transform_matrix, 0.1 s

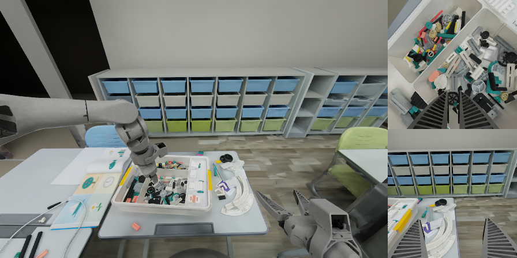R 335 -254 213, 92 1 -38, 2 -100 0, 119. L 482 223 88, 18 0 -98, -75 -65 -13, 18. Base. Camera 45 26 666, 84 1 -55, 1 -100 0
right matrix: 0.384 0.016 0.923 0.335 0.006 -1.000 0.015 -0.254 0.924 0.000 -0.384 0.213; gripper: 0.119
left matrix: 0.639 -0.749 0.176 0.482 -0.761 -0.649 0.000 0.223 0.114 -0.134 -0.984 0.088; gripper: 0.018
base: 0.000 0.000 0.000

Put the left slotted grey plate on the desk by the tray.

right matrix: 0.384 0.016 0.923 0.335 0.006 -1.000 0.015 -0.254 0.923 -0.001 -0.384 0.213
left matrix: 0.638 -0.741 0.209 0.485 -0.753 -0.657 -0.032 0.222 0.161 -0.137 -0.977 0.079
